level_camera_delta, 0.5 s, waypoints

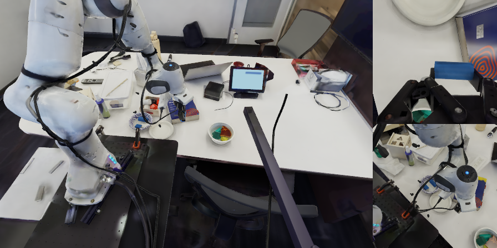R -17 738 719, 14 99 8, 5 -9 99, 60. Camera 850, 0 75 66, 100 0 0

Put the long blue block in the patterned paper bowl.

R360500516482423496459
